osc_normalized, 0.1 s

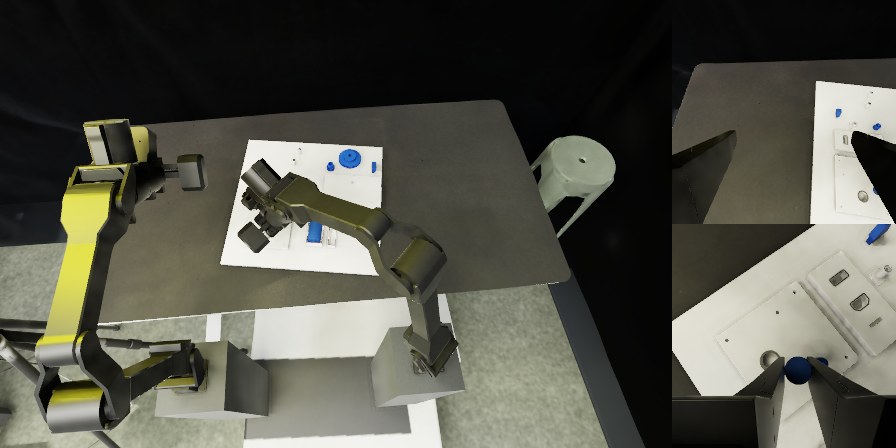R 325 72 70, 34 32 -88, 70 -71 1, 13. L 352 246 265, 75 -1 -66, -2 -100 -1, 86. Camera -115 -49 865, 47 -3 -88, -8 -100 0

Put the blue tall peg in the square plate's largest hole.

[-0.003, 0.011, -0.006, -0.008, 0.001, 0.009, 1.00, 0.000, 0.000, 0.000, 0.000, 0.000, 0.000, -1.00]
